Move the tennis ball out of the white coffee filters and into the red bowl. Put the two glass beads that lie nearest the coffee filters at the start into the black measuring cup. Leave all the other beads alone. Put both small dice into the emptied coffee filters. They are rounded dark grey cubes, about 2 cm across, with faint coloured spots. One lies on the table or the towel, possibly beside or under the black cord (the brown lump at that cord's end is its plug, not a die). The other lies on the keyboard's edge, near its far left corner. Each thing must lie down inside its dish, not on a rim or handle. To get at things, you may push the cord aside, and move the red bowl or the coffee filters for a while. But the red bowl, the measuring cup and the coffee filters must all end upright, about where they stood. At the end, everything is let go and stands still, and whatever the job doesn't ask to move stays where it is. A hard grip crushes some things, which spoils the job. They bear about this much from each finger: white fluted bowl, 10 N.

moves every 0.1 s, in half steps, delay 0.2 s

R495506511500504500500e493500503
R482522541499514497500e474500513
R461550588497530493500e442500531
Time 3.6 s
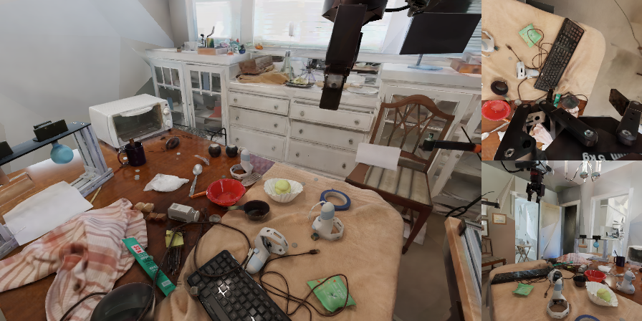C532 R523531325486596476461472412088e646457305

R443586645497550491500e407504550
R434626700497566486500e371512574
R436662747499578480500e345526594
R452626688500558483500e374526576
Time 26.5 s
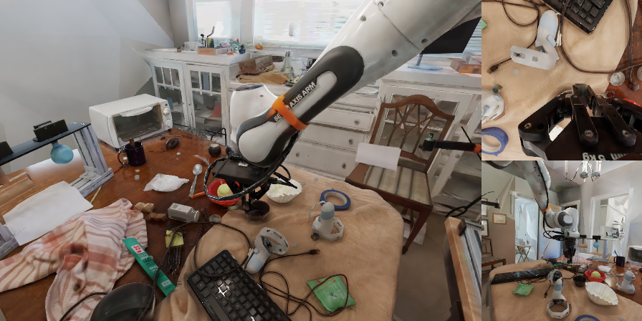C532 R501623385501600500406501534017e582490329

R571484569
R571488569
R569490569
R569494569
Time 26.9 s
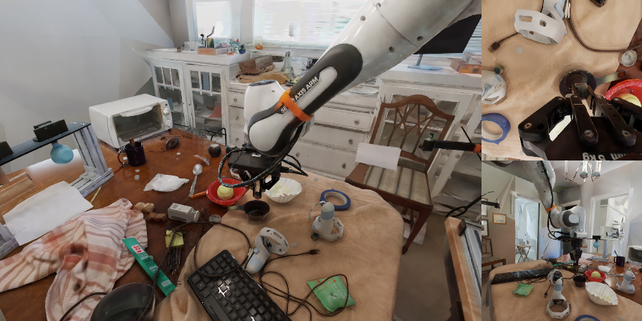C532 R510623397501600500406501534017e584490334

R566498570
R563502570
R560508571
R555516572
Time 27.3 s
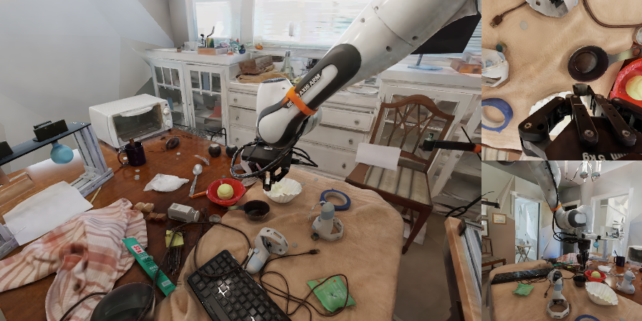C532 R520624408501600501406501534017e586490339

R552522573
R545530572
R541536575
R535546568
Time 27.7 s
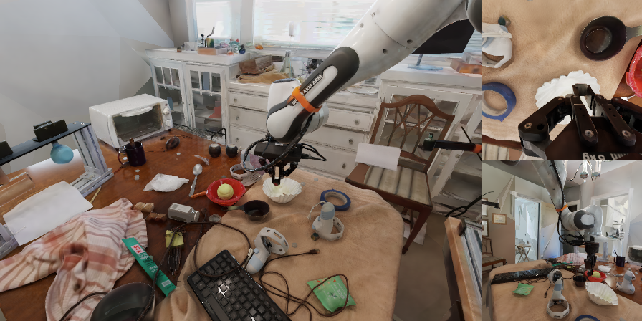C532 R529628418502600501406502534017e588492344

R530554565
R521560551
R513560541
R501542527
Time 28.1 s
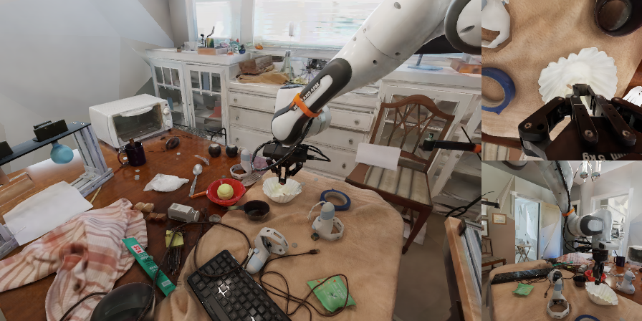C532 R536636427502600500406502534017e588497350

R495536518
R491530513
R490518510
R492518512
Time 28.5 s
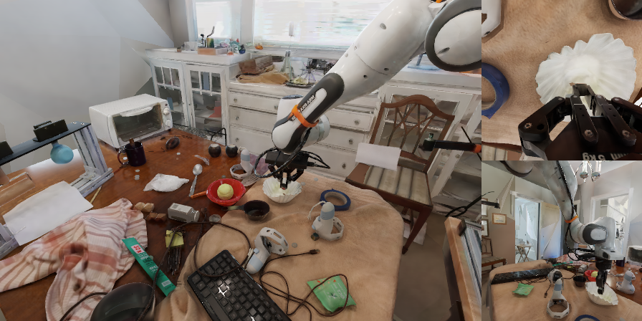C532 R537643429502600500406502534017e587503353

R492516512
R495514511
R494512508
R495512504
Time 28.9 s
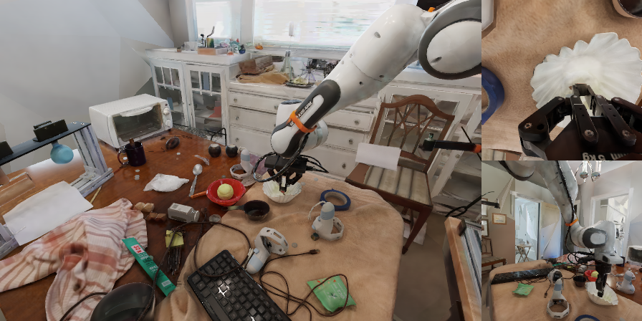C532 R537647429502600500406502534017e586506354

R495506504
R494506501
R496506502
R496504502
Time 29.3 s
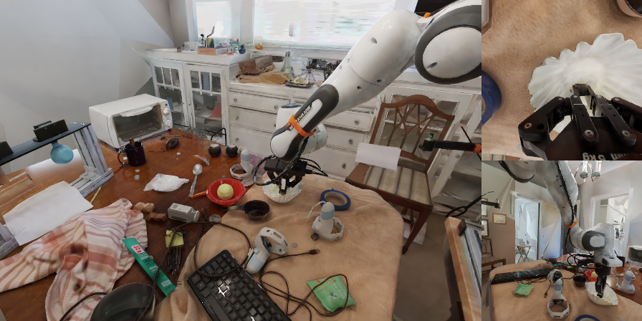C532 R537649429502600500406502534017e586507355

R497500505
R497496505
R497494508
R497494508499504504517
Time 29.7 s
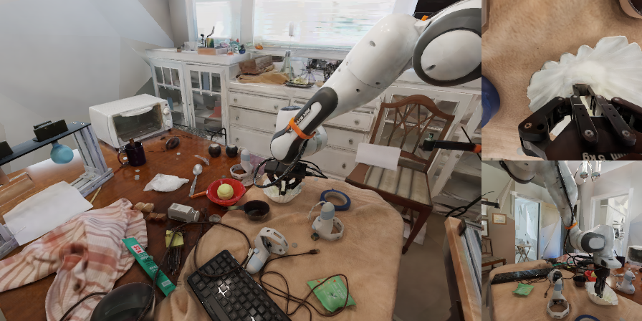C532 R537651428502600500406502534017e585508355

R497494508499504504517
R498494506501502503517
R499494504499502502508
R499496502
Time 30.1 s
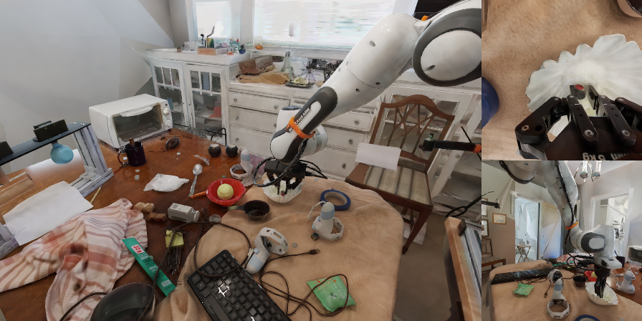C532 R537650429501600500406500535034e585508355

hold
hold
hold
hold
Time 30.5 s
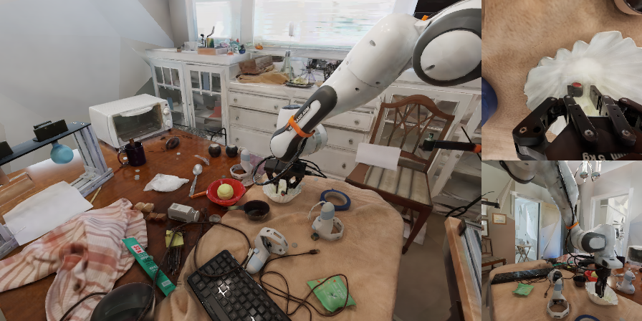C532 R536650429500600500406500535034e586508355

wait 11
R502476501
R502452501
R506412502
R510376502
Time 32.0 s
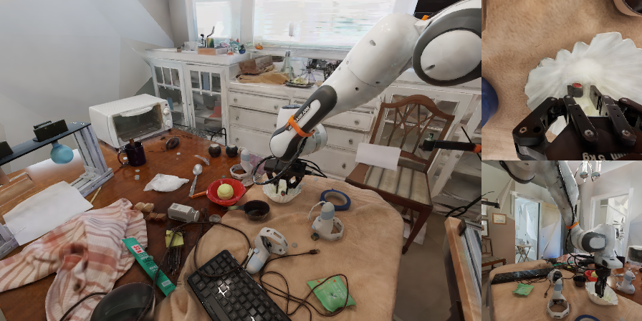C532 R536649429500600499406500535034e586506355

R533374508
R554386513
R578422520502498497507
R593454528501498496507
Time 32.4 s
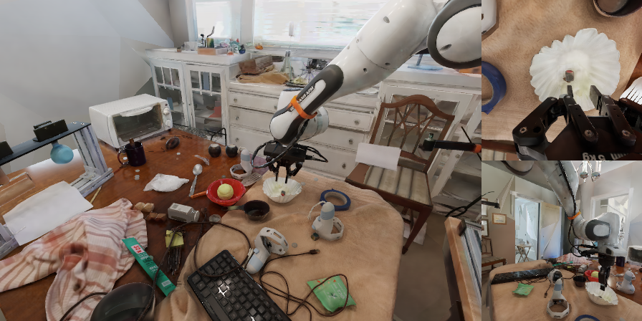C532 R537633433498600499407499536034e589499353

R596484533501496496506
R598504538
R590522538
R581532534
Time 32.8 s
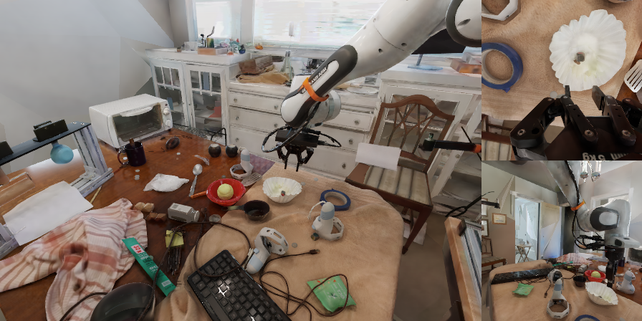C532 R548627439499600499407499536042e594494354

R555530523
R538540519
R525546517
R516542516
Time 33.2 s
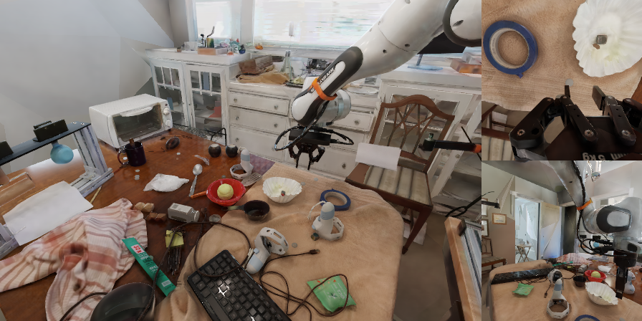C532 R559630443500600498407501536042e597495357

R509544518507498500500
R505542521506500502500
R501538520508500503500
R499536519508500503500
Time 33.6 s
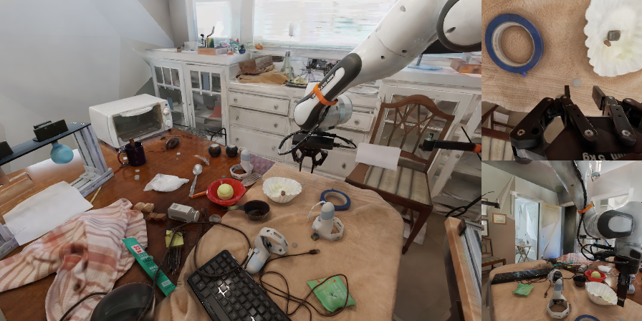C532 R562635443501600497406502535042e597497359

R496534519508500503500
R495532518506500502500
R493532517506500502500
R493532517507500505500
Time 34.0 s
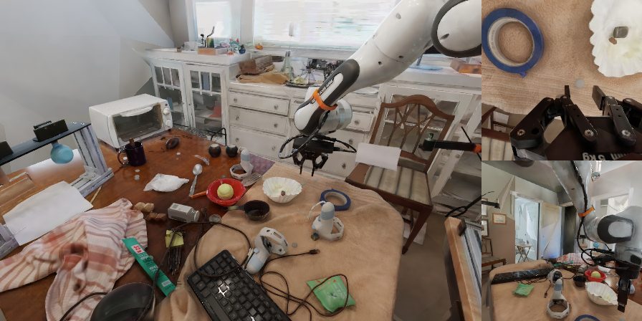C532 R563638444502600497406502535042e597499360

R491528516507500505500
R494522515507500505500
R494516515505500503500
R493512514506500502500
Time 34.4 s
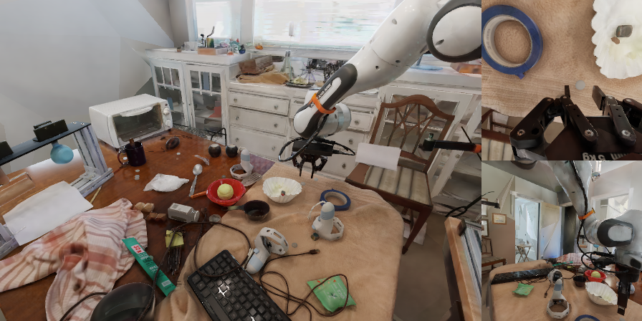C532 R563641444501600497406502535042e597500361

R493510514505500503500
R494512513505500503500
R495512511505500503500
R499510509
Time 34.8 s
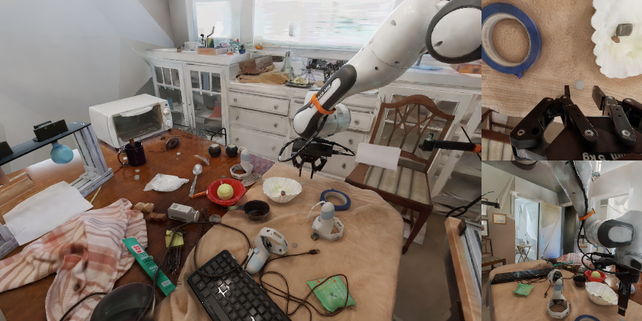C532 R563641445501600498406501535042e597501361

R498506506
hold
hold
R498496499
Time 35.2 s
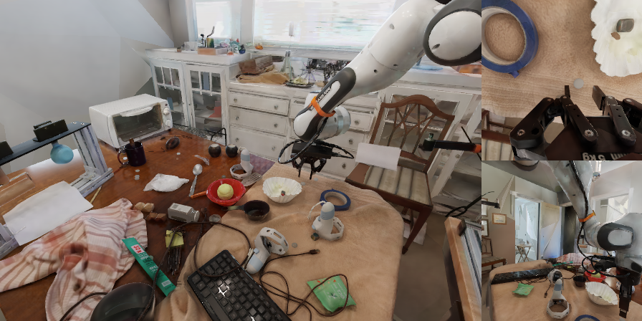C532 R562643446500600500406500535042e597502362

hold
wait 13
R501500498500514500500
R501502498500526500500
R500508500501540498500
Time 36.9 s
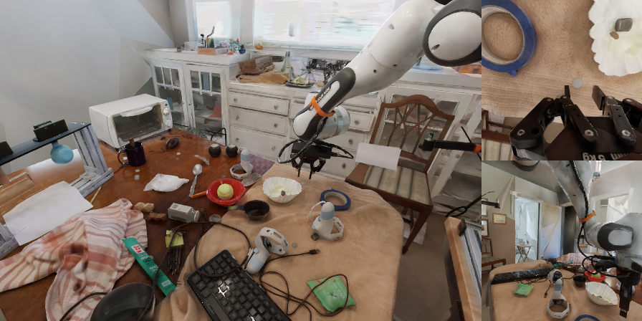C532 R562643446499600500407499536042e597502362

R502514501501548496500
R501524503501554496500
R499534504501554496500
R501542506501542496500
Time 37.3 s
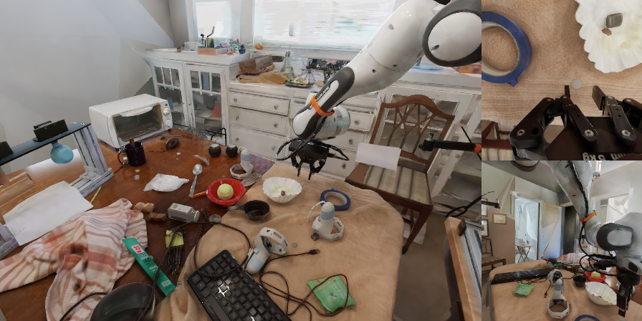C532 R562643446498600499415499553042e596503362

R500544510502526494500
R498538513503516495500
R499534516503510495500
R497532515505508496500
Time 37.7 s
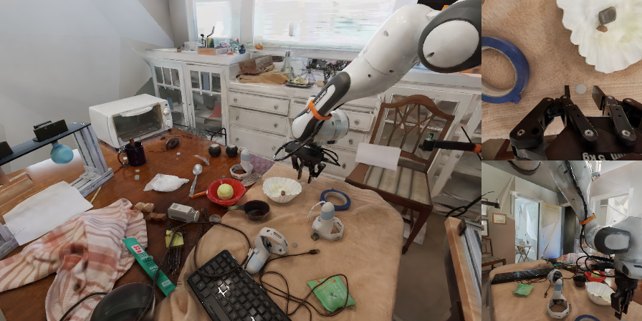C532 R562647444499600498424500565042e594505362

R497528515505506496500
R497528515505506496500
R495530514504506498500
R495526514504506498500
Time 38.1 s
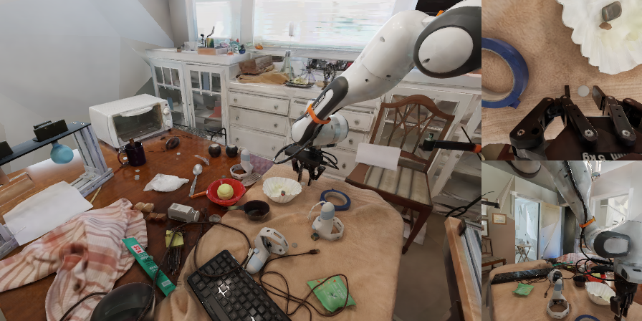C532 R563650444499600498425500566042e594507362

R494522513504506498500
R493518514504506498500
R493516514504506498500
R493514514504504498460
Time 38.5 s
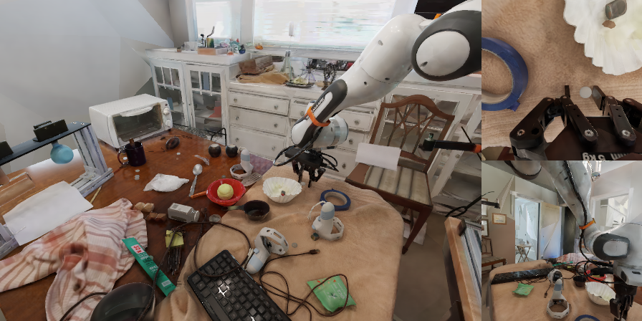C532 R563651444499600499425500566042e593508363

R493516514504504498460
R494514513502504497462
R496512509501504498472
R499512504501502498481
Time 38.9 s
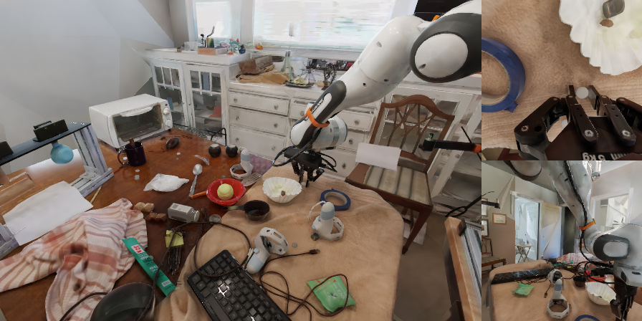C532 R562652445499600500426500567019e593508363

R503512502499500497481
R504510501499500497481
R506510499
R506510499
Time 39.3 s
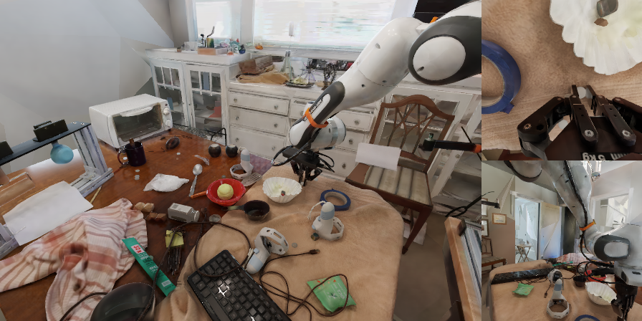C532 R561652446499600500427499568019e592509362

R507510497
R507488497
R507464497
R498420492
R491380484498498499490
R474356460
R464350436494496498490
R462372418492494497490
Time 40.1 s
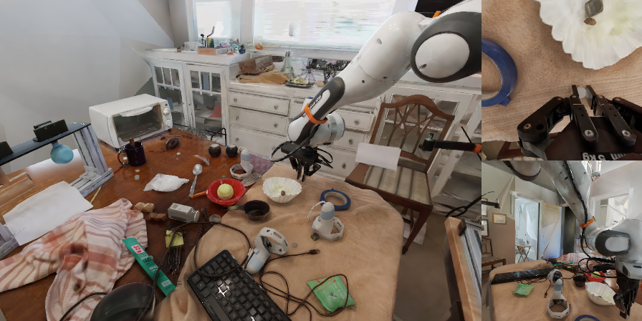C532 R558643448498600503427497568019e592505359

R463400409492494494490
R466428408492496494490
R468446410493496493490
R466460413493496493490
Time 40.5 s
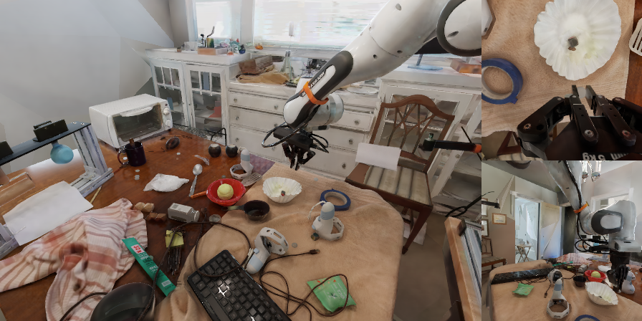C532 R547627440497600503425496566019e592495352

R464466414493496493490
R460472417495496494490
R460476417495496494490
R459484418495496494490
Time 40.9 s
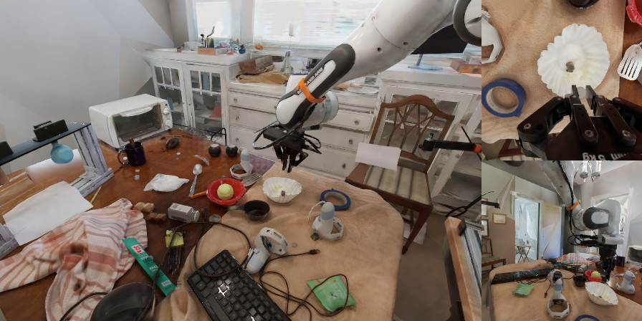C532 R537625430497600502424497565019e589492346

R458488420495496494490
R457494422495496494490
R455500425495496494490
R454508429495496494490
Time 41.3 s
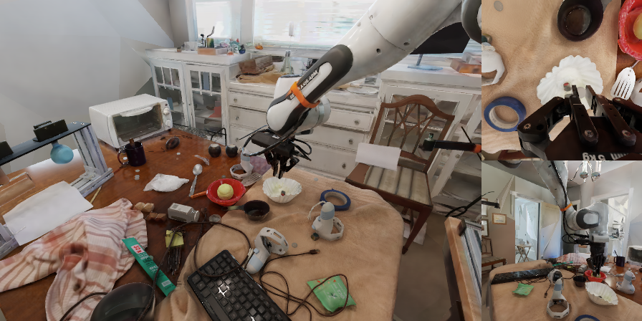C532 R527625420498600502424497564019e586492341

R451516434497494493490
R449524440497494493490
R446530445499496494490
R447540451499496494490
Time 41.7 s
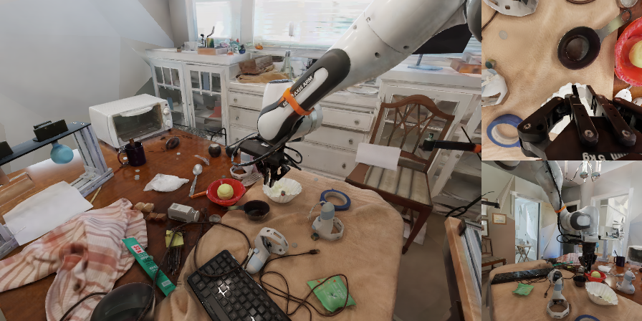C532 R517627410498600501422498563019e583494337

R449546455499496494490
R457552463
R465552473
R479538488
